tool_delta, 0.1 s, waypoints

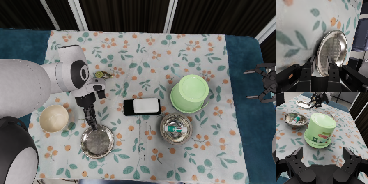R 429 683 293, -88 46 6, -9 -30 95, 85. L -171 806 163, 17 73 -67, 18 -69 -70, 26. Camera 834, 1 93 36, 100 -1 0

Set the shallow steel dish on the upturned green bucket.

R500500500500501500501 L501504501503501499474
